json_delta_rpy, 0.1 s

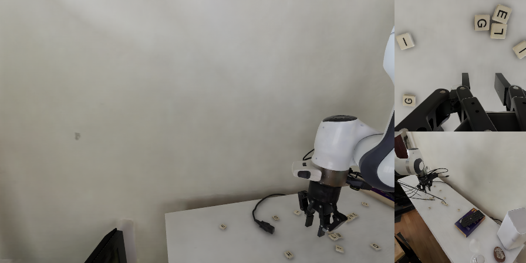R 442 41 40, 1 1 -100, -100 0 -1, 37. Camera 129 547 494, 89 -34 -29, -36 -93 0

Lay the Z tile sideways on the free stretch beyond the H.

{"arm": {"position": {"x": 1.6, "y": -14.1, "z": 0.1}}}
